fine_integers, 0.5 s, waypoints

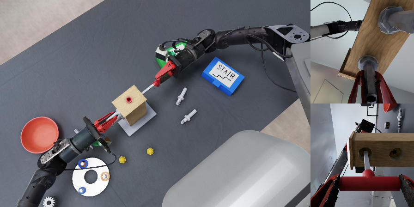R 443 -136 173, -1 100 -1, 0 -1 -100, 63. L 442 60 178, 2 -100 1, 92 1 -38, 13. Camera 222 61 919, 21 -17 -96, -63 -77 0
44303,-13645,17308,-15798,-123,59,6338,44186,6009,17764,9775,14862,-14872,1337

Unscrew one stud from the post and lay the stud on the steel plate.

44221,-12944,17349,-15783,-186,107,4828,44181,6010,17767,9766,14878,-14853,0
